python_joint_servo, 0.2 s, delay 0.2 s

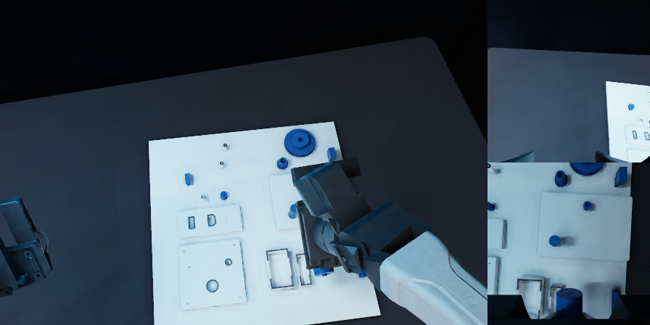R joints 19 85 59 -44 7 21, 272 -163 85, 35 0 -94, -5 -100 -1, 28. L joints -1 71 72 -41 0 -1, 339 247 244, 77 -1 -64, 0 -100 1, 73. Camera 152 -4 769, 41 -10 -91, -23 -97 0
right.servo_j([0.325, 1.484, 1.021, -0.767, 0.120, 0.358])
right.gripper.move(0.028)
left.servo_j([-0.014, 1.245, 1.259, -0.711, 0.000, -0.012])
left.gripper.move(0.073)

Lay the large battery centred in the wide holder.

right.servo_j([0.484, 1.602, 1.160, -0.853, 0.173, 0.567])
right.gripper.move(0.016)
